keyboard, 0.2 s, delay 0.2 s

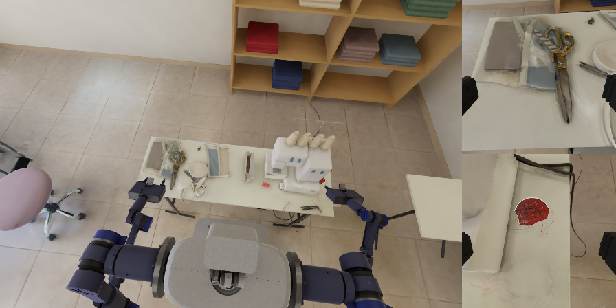R 601 1197 389, -5 73 68, 100 9 -3, 82. L -377 1142 406, 8 60 79, 99 3 -13, 82. Camera 1312, 2 90 44, 100 -2 0

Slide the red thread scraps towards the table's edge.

R> r1 w1
